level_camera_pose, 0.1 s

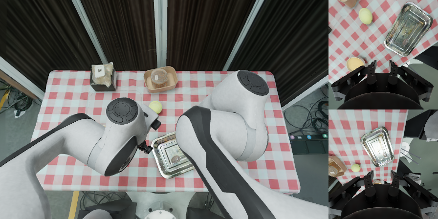R 71 641 165, -30 95 -8, -2 -9 -100, 54. L -102 719 155, -3 100 -1, 77 2 -64, 42. Camera 897, -1 93 38, 100 1 0
R518660291470595492498491400054 L474680289497600499577502436042

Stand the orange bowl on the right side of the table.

R508664296464593489501489401048 L467676289500600500583500444050
